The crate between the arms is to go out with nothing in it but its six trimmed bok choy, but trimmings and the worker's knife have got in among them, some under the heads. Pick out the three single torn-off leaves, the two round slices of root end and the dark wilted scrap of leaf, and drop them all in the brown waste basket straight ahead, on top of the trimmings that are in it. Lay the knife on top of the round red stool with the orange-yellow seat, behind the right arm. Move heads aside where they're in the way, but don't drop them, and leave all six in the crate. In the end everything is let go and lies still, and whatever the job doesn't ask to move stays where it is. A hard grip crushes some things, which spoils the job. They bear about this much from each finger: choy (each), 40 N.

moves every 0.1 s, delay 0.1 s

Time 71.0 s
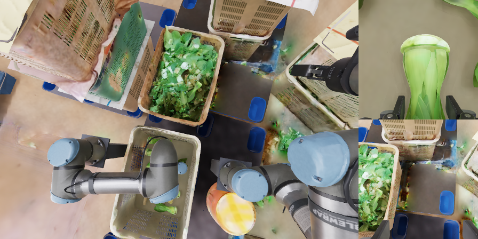C580 R591616304507588547598502483088 L466841212466594494476497597064

hold
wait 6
L502494500
L504488501
L506484501
L506484502
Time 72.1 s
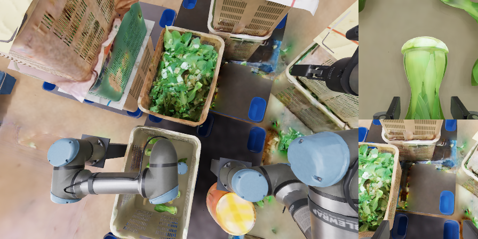C580 R591616304507588547598502483088 L467838212466594494476497597064

L506484502
L506484502
L507484502
L507484502
L507483502
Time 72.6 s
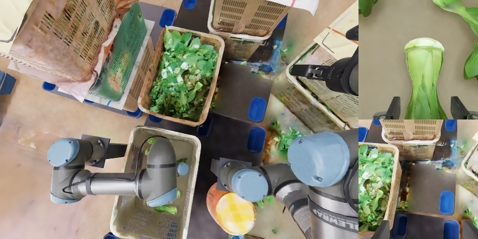C580 R591616304507588547598502483088 L469831213466594494476497597064

L507483503
L507483503
L506485503
L504490502
L502495502
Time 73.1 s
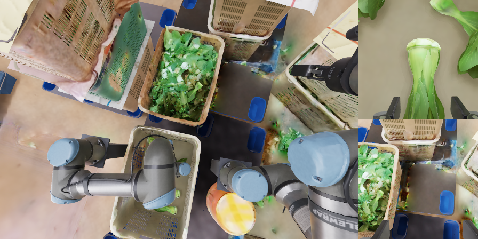C580 R591616304507588547598502483088 L472825213466594494476497597064

L501499501
L501499501
L501499501
L501499501
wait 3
L501500494500502498500
L503501476501506495500
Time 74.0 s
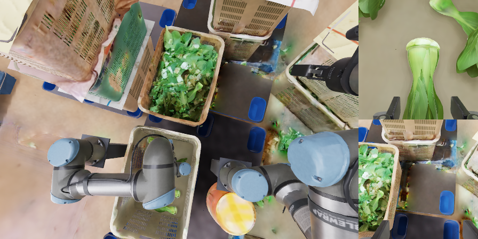C580 R591616304507588547598502483088 L472825213466594494476497597064

L504501451501513490500
L501500427502518486500
L495499413501521483500
L486497407499521483500
L479495411498520484500
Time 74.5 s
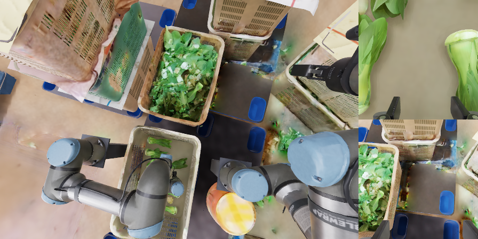C580 R591616304507588547598502483088 L472824182488599502503499600064

L477495426497517487500
L481497451498511492500
L489500479499505497500
L495501495
L498501500
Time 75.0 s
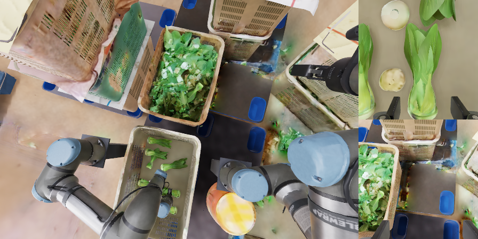C580 R591616304507588547598502483088 L466822162500600500518500598064

L498501499
L498501499
L498501499
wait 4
L501506500
L502512500500501500500
L503517500
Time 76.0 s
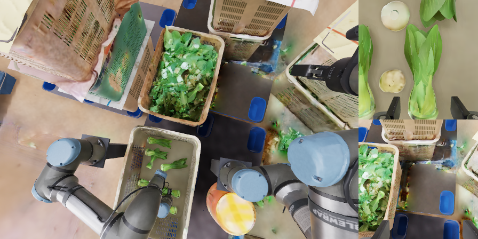C580 R591616304507588547598502483088 L466824161500600500519500598064

L503516500500503500500
L502510500
L501510500
L501512501
L501517501
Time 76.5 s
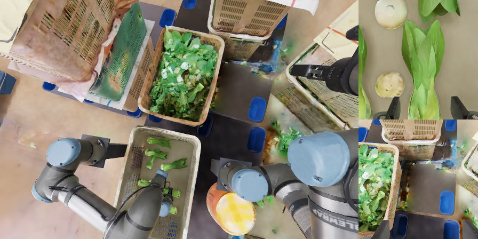C580 R591616304507588547598502483088 L467830161500600500521500598064

L501516501
L501516501
L501516501
L501516501
L501516501
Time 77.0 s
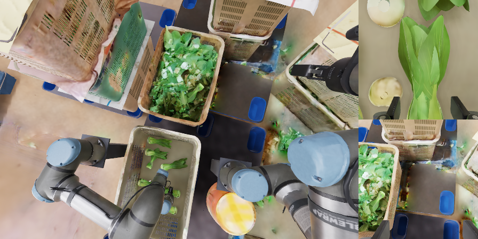C580 R591616304507588547598502483088 L467837161500600500521500598064

L501511501
L501510501
L501509500
L501510501
L501508501
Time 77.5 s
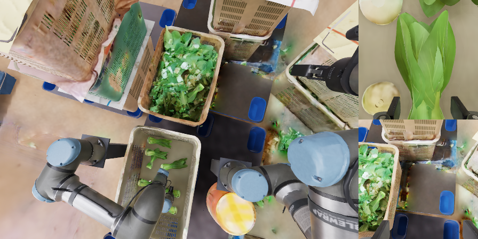C580 R591616304507588547598502483088 L467842161500600500521500598064

L501507501
L501506501
L501505501
L501502501
L501499500
